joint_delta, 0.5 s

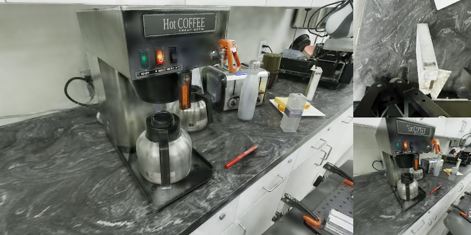R joints -37 3 -7 -129 -10 158 23, 454 -446 208, 27 -37 -89, 85 52 5, 74. Camera 50 628 428, 75 -45 -48, -52 -86 -2

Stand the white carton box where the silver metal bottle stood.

done
